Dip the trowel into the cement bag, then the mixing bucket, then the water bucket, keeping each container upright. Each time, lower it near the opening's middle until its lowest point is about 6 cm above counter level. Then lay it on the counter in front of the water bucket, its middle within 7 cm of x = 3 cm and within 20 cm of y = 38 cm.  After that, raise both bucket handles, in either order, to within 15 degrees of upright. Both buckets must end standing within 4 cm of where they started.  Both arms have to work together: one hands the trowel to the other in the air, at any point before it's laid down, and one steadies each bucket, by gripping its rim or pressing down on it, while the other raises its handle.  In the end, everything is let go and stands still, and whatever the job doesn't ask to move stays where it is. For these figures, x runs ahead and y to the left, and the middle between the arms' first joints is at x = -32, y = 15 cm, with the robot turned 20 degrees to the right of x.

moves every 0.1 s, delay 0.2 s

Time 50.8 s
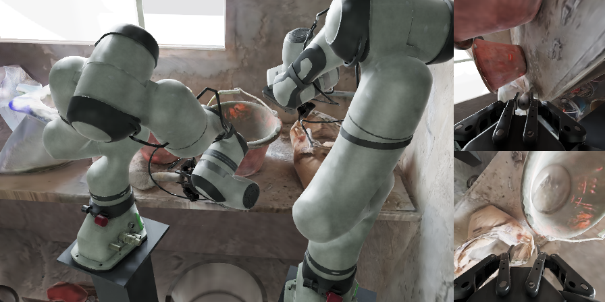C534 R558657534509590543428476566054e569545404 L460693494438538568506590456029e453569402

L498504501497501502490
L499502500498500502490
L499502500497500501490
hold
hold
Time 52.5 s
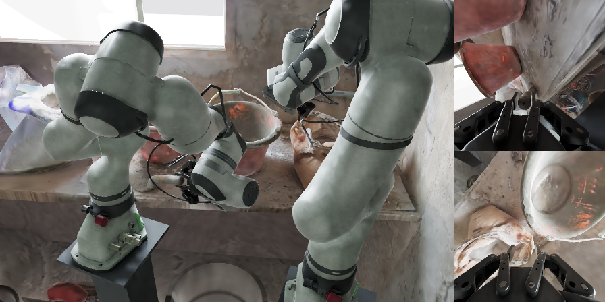C534 R558657534509590543428476566054e569545404 L459696493437541566503586449045e454568404

L511492490504500499500
L515484488506499498500
L516477490507498497500
L510471503505498498500
L504468514
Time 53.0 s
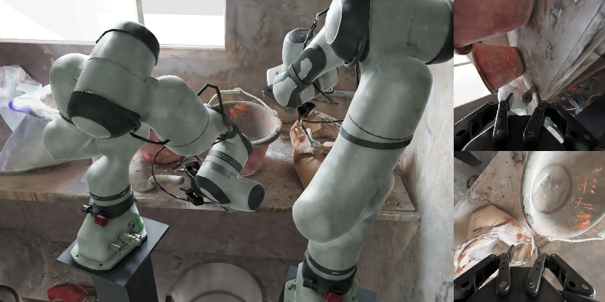C534 R558657534509590543428476566054e569545404 L465691489437538568506590456056e451566404

L500470520502500499500
L500471520
L499470521
L497473520501500499500
L497476521499500498500e479492503
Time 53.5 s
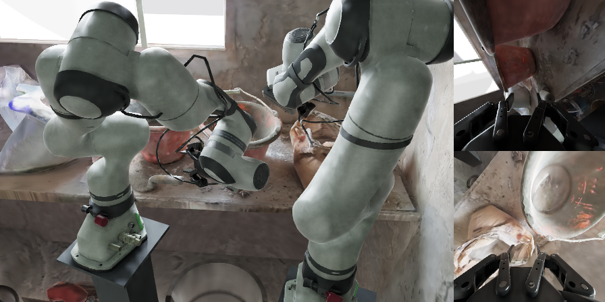C534 R558657534509590543428476566054e569545404 L465676498437537569508591459056e443560409

L497475522499501498500e478495498
L495475526498502497500
L492477529497502497500
L491479530496502496500
L492479530497502497500
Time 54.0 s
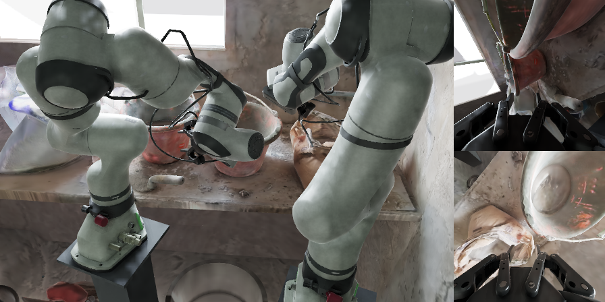C534 R558657534509590543428476566054e569545404 L462664509439543567513589455056e433557409

L493478528497502497500
L492478529497502497500
L495480530495502496500
L498483529495503495500
L503486529494503494484
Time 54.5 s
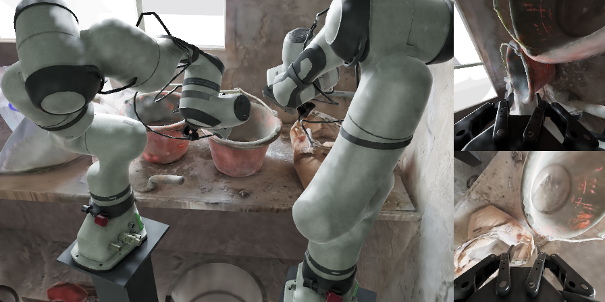C534 R558657534509590543428476566054e569545404 L458655524444552565518584448056e427557407

L506486529494503494484
L511489529492502494486
L515493529491502493500e505484530
R500501499 L519496530490503492500
R499501499 L521497529490504491500
